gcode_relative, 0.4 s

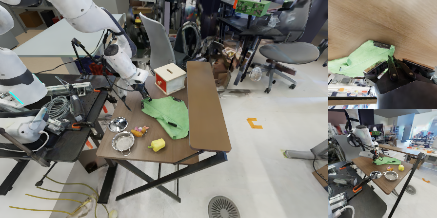R 581 133 22, 37 16 -91, -42 91 -1, 8. Camera 734 -503 613, -7 69 -72, 99 11 0

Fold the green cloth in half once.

G91 G1 X0.0 Y0.0 Z0.0 A-0.1 B-0.1 C0.1 S0.3
